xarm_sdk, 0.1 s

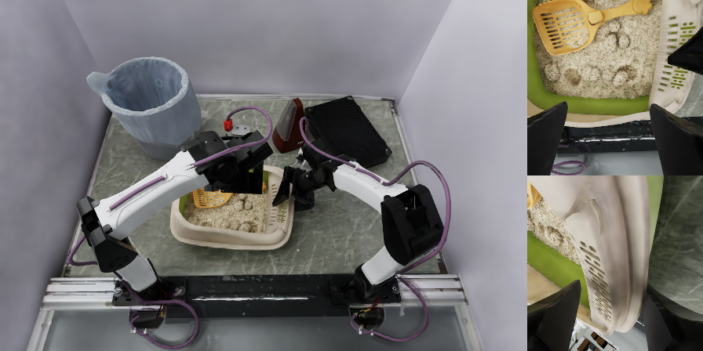R 238 -78 86, 8 57 -82, -8 -81 -57, 59. L 214 62 244, 50 -2 -87, -5 -100 -1, 88. Camera -177 8 946, 52 -3 -86, -1 -100 2
right.set_servo_cartesian([238.1, -78.5, 86.0, -144.9, -1.1, -6.2])
right.set_gripper_position(575)
left.set_servo_cartesian([213.7, 62.0, 244.5, -179.3, -29.8, -3.2])
left.set_gripper_position(850)

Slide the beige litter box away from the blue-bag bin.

right.set_servo_cartesian([227.3, -106.8, 85.4, -148.5, 1.1, -5.4])
right.set_gripper_position(199)
left.set_servo_cartesian([218.2, 58.7, 250.3, -178.5, -30.8, -2.1])
